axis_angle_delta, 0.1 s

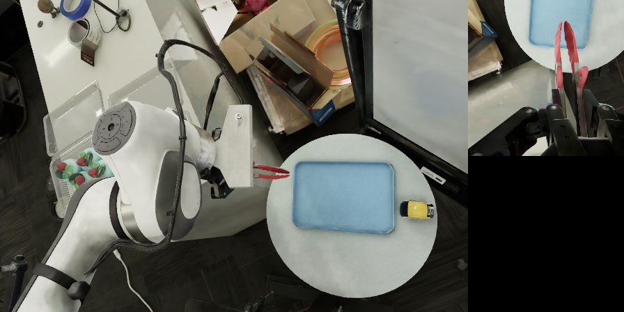R 547 70 85, 1 -6 -100, -100 -10 0, 28. Camera 465 -190 717, 16 39 -91, 9 -92 -38

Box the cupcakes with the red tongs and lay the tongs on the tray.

position: -0.7 -2.9 -3.1; rotation: -0.75 -0.11 0.65 5.0; gripper: 1.0
